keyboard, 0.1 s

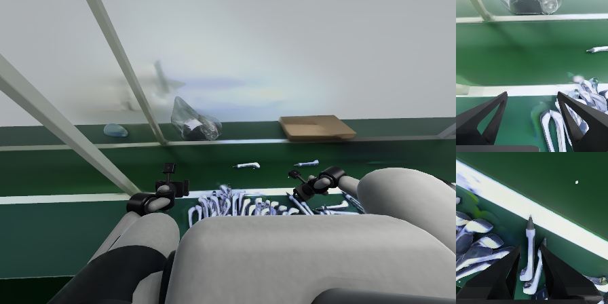R 359 635 306, -10 98 18, 88 0 48, 35. L -238 536 314, -2 71 70, 100 1 2, 89. Base. Camera 701, 0 71 70, 100 1 0

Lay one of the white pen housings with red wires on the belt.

R> a1 r1 w1 z2
